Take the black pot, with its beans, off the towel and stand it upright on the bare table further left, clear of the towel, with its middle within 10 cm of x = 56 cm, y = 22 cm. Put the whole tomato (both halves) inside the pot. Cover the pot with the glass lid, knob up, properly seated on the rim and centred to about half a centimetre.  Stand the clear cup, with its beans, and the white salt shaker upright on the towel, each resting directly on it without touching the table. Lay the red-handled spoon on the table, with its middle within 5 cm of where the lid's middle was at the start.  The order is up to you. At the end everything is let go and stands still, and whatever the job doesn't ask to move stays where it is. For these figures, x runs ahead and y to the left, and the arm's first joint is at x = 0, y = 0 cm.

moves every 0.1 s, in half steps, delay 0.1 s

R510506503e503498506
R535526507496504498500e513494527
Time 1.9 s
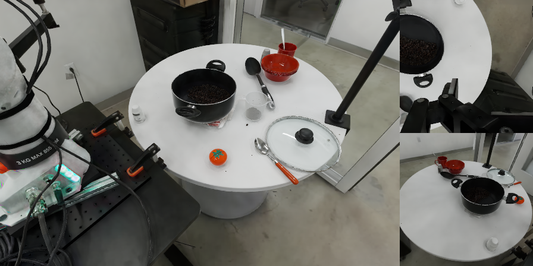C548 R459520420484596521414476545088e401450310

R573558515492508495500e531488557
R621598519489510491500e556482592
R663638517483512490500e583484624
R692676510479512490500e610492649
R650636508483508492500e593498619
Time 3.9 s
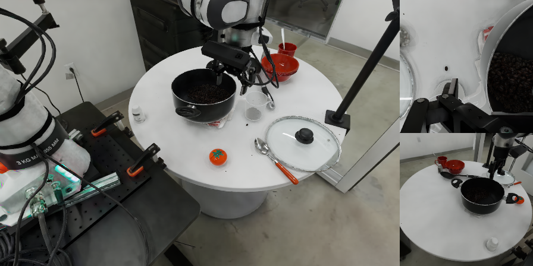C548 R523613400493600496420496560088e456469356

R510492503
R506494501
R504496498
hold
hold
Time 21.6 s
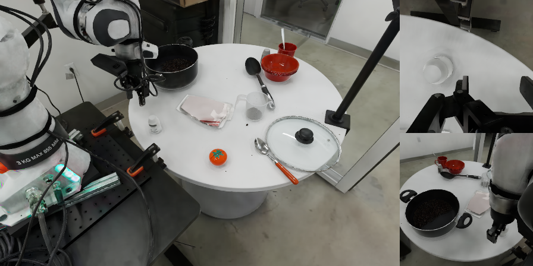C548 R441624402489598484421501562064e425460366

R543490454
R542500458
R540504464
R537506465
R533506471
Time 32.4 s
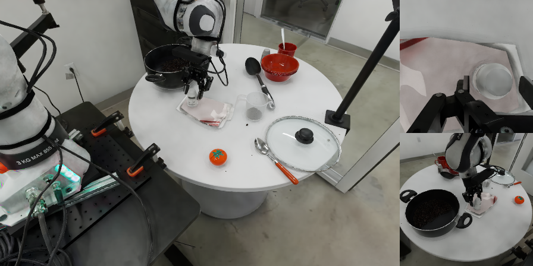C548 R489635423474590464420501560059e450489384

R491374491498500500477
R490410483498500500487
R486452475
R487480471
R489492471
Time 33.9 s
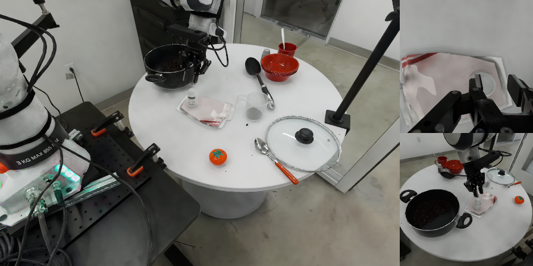C548 R487619422474589463420501560037e446479379

R504506504
R504506504
R504506504
R504506504
R516508505502506496500e508506501
R552512507503518486500e521510494
R602516508506536476500e542516484
R656518503511554465500e565524472
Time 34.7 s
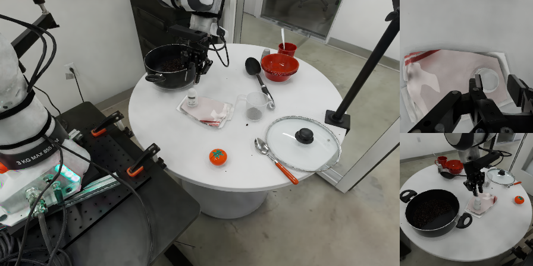C548 R492620423477591466425505565037e448480378

R701516497516570459500e586532460
R724514491520580456500e597538449
R729510484522584458500e598542443
R711506478524580462500e590542442
R677502481523570470500e575540449
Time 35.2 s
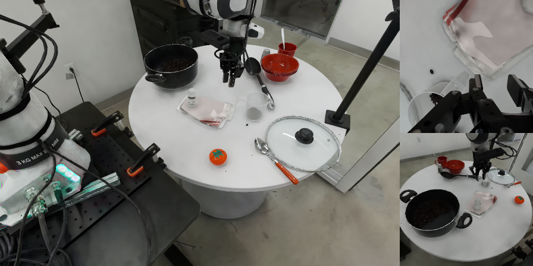C548 R532620418495599484466513593037e460483371

R624504490518552480500e554532463
R568506504511530489500e534524479
R529506515506514497500
R508508521504506500500
R504506518
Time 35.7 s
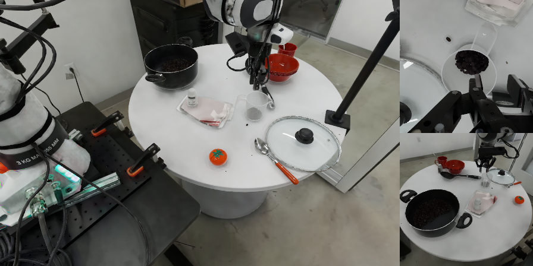C548 R547620415501600491487509599037e467486365

R505506511
R507506507
R506506505
R506506503
R502504500
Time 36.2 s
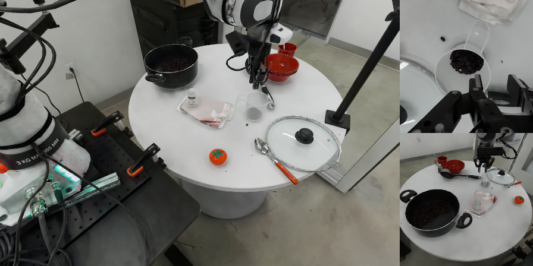C548 R547621416501600493488507599037e467487365

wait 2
R496496500
R496496500
R496496498
R496496496
R496498496
R496496496
R498496498
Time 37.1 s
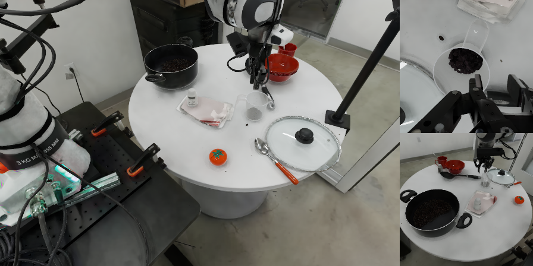C548 R548621417501600493488507599037e468488365

R498496498
R498496498
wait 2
R502514496
R505532494
R507550495
R509566495
R512574497
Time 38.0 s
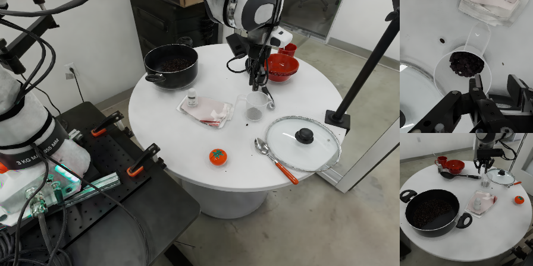C548 R546624416499600492488508599037e469489365

R518574502
R522558506
R522540506503500494500
R521524508503500494500
R521516508503500492500
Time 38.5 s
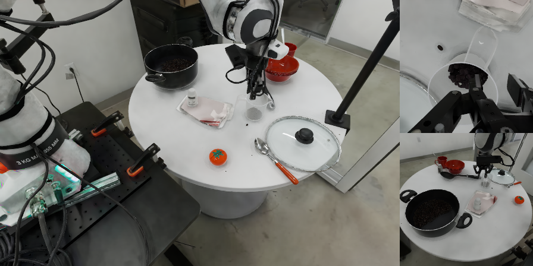C548 R546632415498600491488509599037e471494367

R520512506503500494464
R518514506503500494464
R514514503503500494467
R510514503502500496476
R504508502502500498486
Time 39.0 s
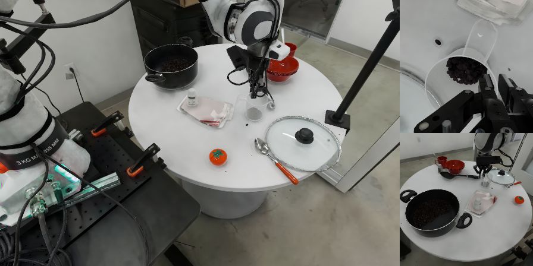C548 R548633415500600492488508599005e471495367

R502502502500500500495
R498504502
R498504502
R498504502
R498504502
R498504502
R498504502
R498504502
R498488502
R496472502
R496448502
R496424500
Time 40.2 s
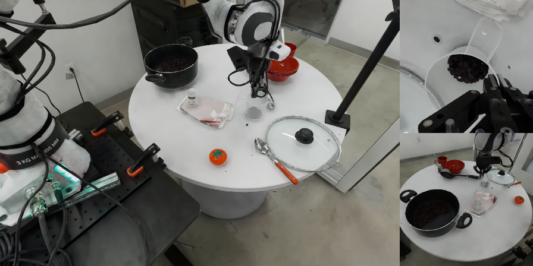C548 R549633416501600492487508599004e471495367

R496426496
R491434491
R485446487
R481458484
R479464484
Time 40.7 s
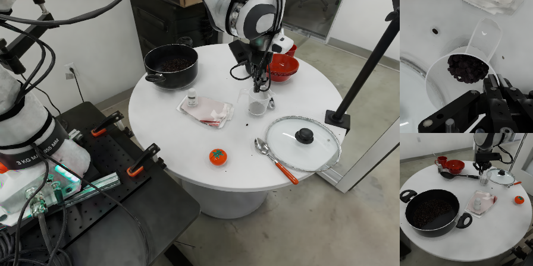C548 R551628418503600493488507599004e470493367

R479464484
R483466486
R487470491
R491480493
R494490497
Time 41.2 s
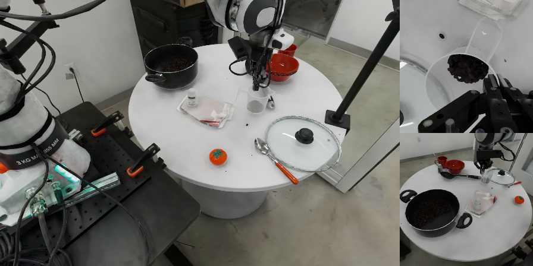C548 R549623416501600491488509599004e469490366

hold
R500506502
R504508502
R506506505
R508506505
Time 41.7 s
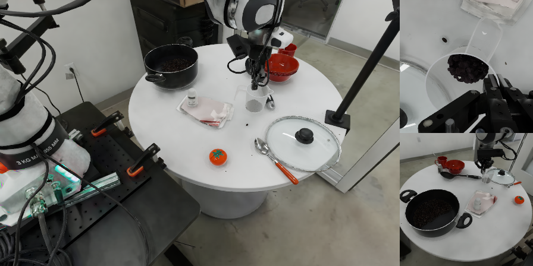C548 R548623415500600491488509599004e468489365

R508506505
R508506505
R508506505
R508506505
R483504506500494498496
R459500510500488500496
R435498512500484500496
R417492510498480500496
R407484505496480500496
R403476501494478497496
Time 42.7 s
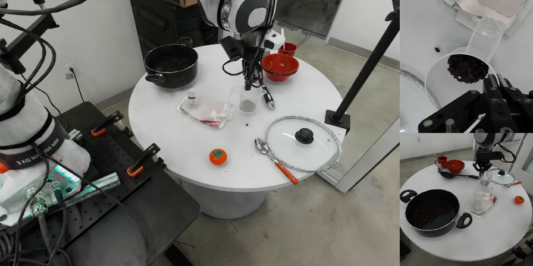C548 R539625418498600492480508598004e466487366

R404470497494478497496
R402470495494476497496
R402472493496476498496
R404474493496474498496
R406478491494470497496
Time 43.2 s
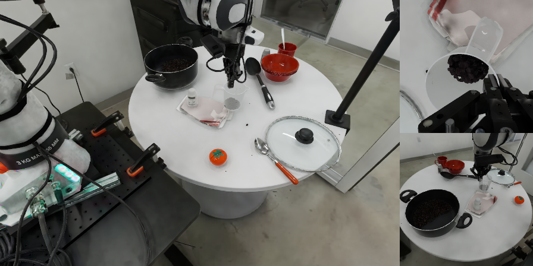C548 R523624421498599489468509594004e461481367

R408482491494466497496
R412496494496474496496
R416508494498484496496
R438522492498492496496
R459530490499496494496
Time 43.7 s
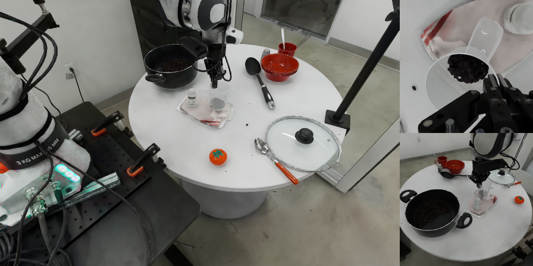C548 R508626421498599487455511589004e456477368

R481528490499498494496
R495528493499500494496
R500522496499500494496
R502514496499500494496
R504506498499500492496
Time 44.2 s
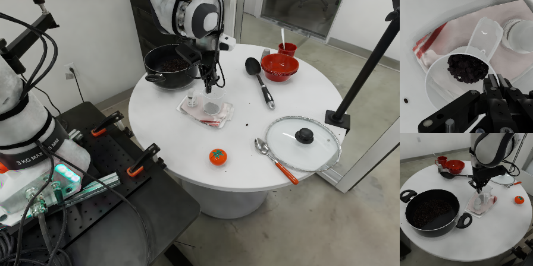C548 R505630421497599487454510588004e456478369

R504506498499500494496
R504506498499500494528
R504506498499500494528
R504504498499500494525
R502502498500500496517
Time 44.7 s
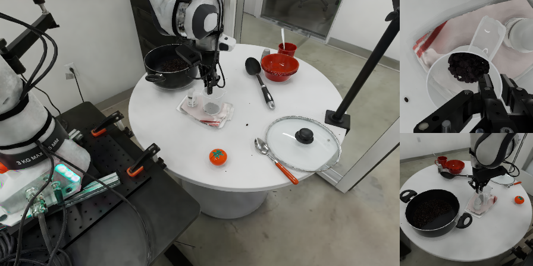C548 R506630420499599487454512588024e456478369

R500500498500500498508
hold
R498476498
R498456498
R498422498500500500524
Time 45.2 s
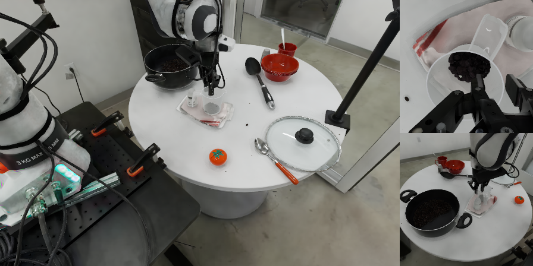C548 R506630421501599487454512588032e455477369

R496392496500500500524
R491374491498500502540
R483366486498500504540
R477398486497500506531
R473434485497500508523
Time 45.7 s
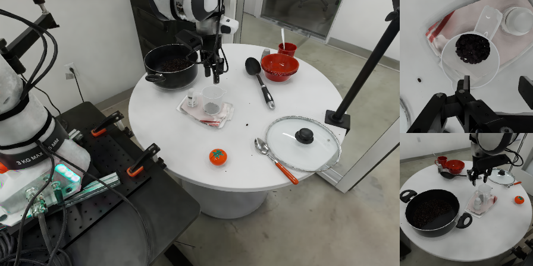C548 R509614422505599488455513588070e451471365

R473466485497500510514
R473484485497500510505
R477490490497500510500
R479488492499500510500
R484486495499500508500
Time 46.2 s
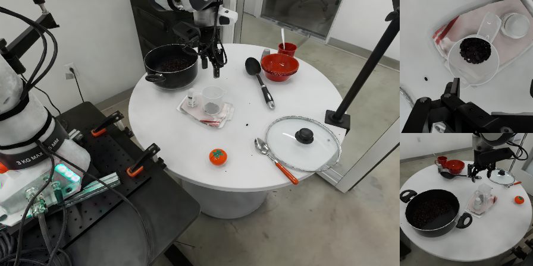C548 R507611421503599486456513589084e448467362

R492486495
R498490496
R500494496
hold
hold
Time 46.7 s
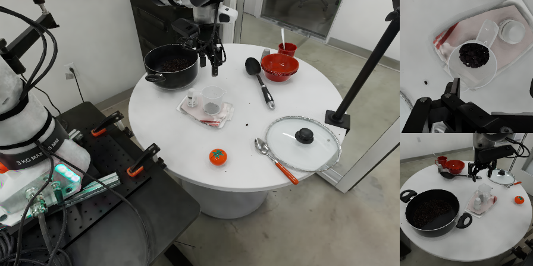C548 R506609420500599486455512588084e448466361

R500504502
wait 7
R507506493e504502498
R515516465504498502500e509500489
R529530424508496505500e518498476
R542544375512496505500e526496458
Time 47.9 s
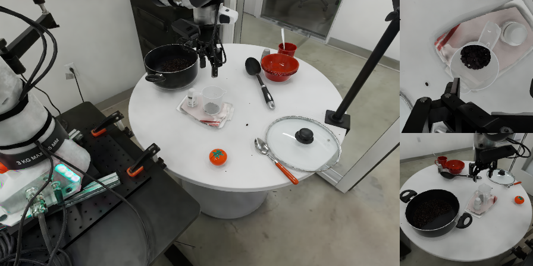C548 R506610417499599487454511588084e449466359

R550554332516496504500e531492445
R545556299516496502500e532490433
R531552284516496500500e527488426
R513544282515496495500e519484423
R495532295513496493500e509482427
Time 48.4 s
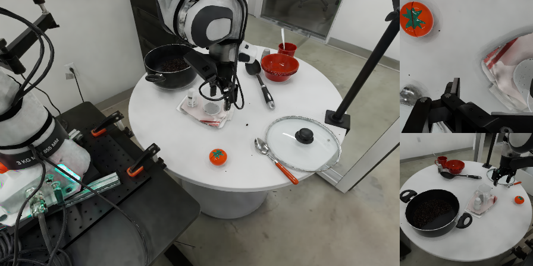C548 R515622381495600495453502588084e456466349

R481518319511496491500e500480434
R476506355509496491500e493480445
R477496401505496490500e488482461
R487488449503496490500e484484478
R494486481503498492500
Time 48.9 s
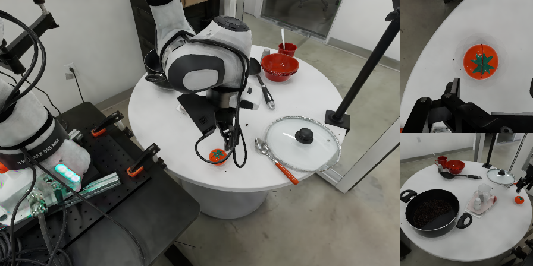C548 R511627354497600499453499588084e458465340

R500484498501498494500
R504486500501498494500
R504488500501498494500
R504488500
R502490500
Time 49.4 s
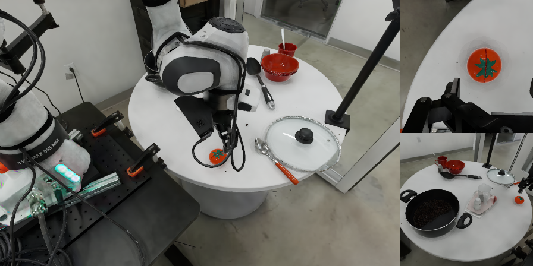C548 R511626354499600500452500588084e457464339

R502492500
R500496498
hold
hold
hold
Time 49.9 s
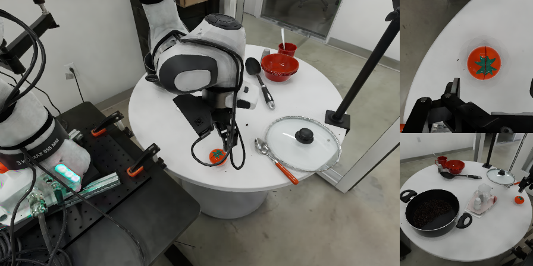C548 R511625354500600500452500588084e457464339

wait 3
R502524500
R502546500500504500500
R502568498
R502588498500506502500
R504598500500506502500
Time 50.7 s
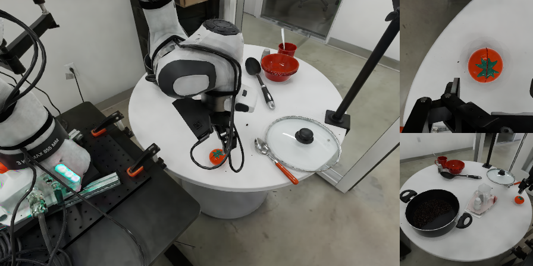C548 R510630353501600500452500588084e461468340

R510602503500508502500
R514600503500506502500
R516598505500506500500
R515574507
R513554507
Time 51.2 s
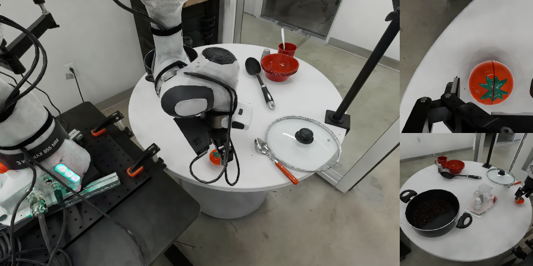C548 R510643352500600499453501588084e469476343

R511534507
R511522507
R509516507502506502460
R507516507502506502460
R505516507502504502460
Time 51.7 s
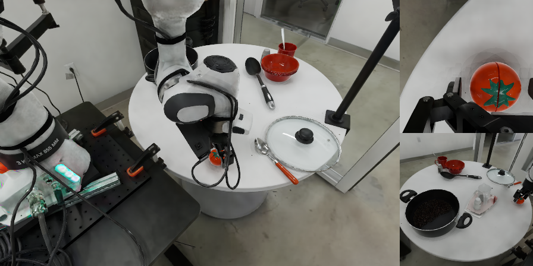C548 R511645353501600499454501589071e472479344

R501514506502504502460
R500510504502502502460
R498510504502502502460
R498510504502500502460
R496510502502500502460
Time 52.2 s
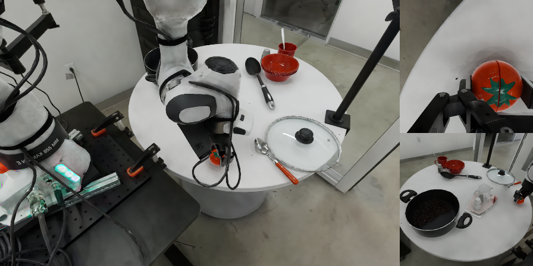C548 R512646353501600499455501589057e472479344

R496510502
R496510502
R496510502
R496510502
R496478502
R496448502
R496398502
R494352501
R486320499
R476350496
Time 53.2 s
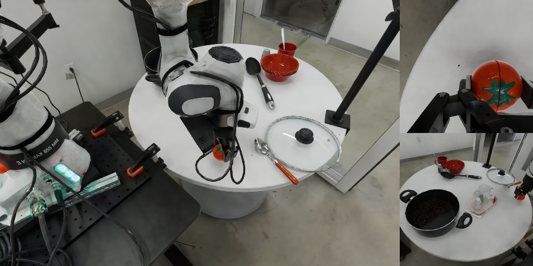C548 R516635354502600500455501589057e466473342

R467350493
R463398490
R463432488
R467460489
R469478489
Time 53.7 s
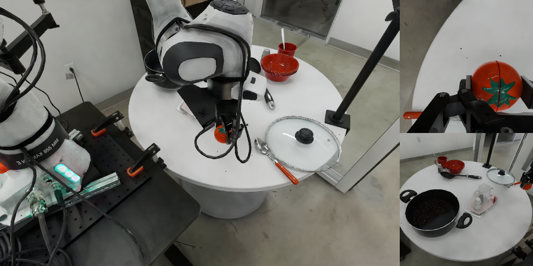C548 R515618355502600501455500589057e452460338

R473484491
R477484492
R483482492
R488482495
R494488497
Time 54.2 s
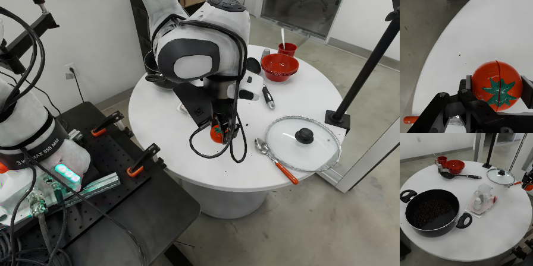C548 R512617353500600500455500590057e450459337

R498494498
hold
R502504500
R502506500
R504506500
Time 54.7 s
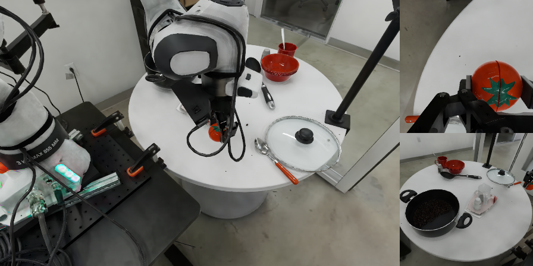C548 R511615353500600500455500589057e448458336

R504506500
R504506500
R504506500
R504506500
R504506500
R505504513e507504507
R512504545500496500490e508508521
